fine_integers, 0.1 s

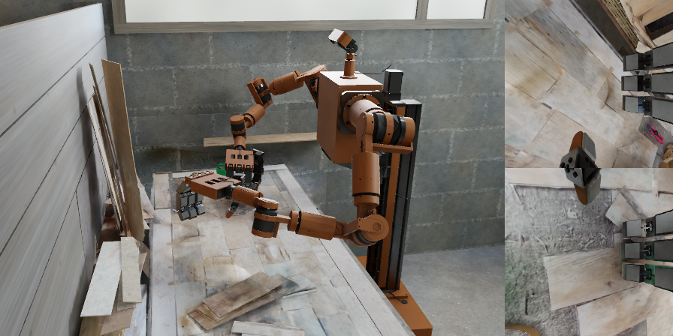R 372 -113 30, -12 -26 -96, -82 -52 24, 64, tips -132 -47 136, -166 -119 127, -144 -149 125, -119 -174 114. L 523 289 119, -14 3 -99, 99 -3 -14, 78, tips -133 51 135, -170 140 127, -146 168 126, -118 191 115. Camera 564 1836 851, -10 -93 -34, -99 11 0
37247,-11276,2980,25108,-13555,194,6374,-13224,-4711,13627,-16596,-11945,12701,-14400,-14933,12506,-11911,-17446,11357,52323,28935,11857,-21661,-21066,1134,7758,-13341,5083,13536,-17006,13957,12743,-14576,16834,12640,-11783,19129,11495

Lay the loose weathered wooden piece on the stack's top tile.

37351,-11775,2901,25119,-13568,267,6333,-13245,-4695,13634,-16585,-11941,12722,-14375,-14924,12554,-11906,-17426,11293,52330,28952,11856,-21657,-21069,1132,7662,-13283,5076,13555,-16941,13903,12767,-14548,16809,12651,-11758,19105,11505
